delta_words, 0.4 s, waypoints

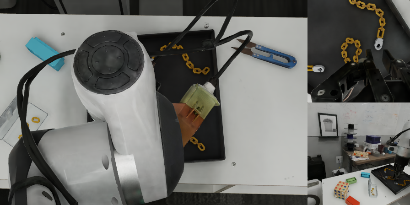R -53 815 148, 0 100 0, -60 0 -80, 24. Camera 858, -2 98 22, 100 2 0

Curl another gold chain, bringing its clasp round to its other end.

R left 2 down 8 near 9 cw 4 open 1
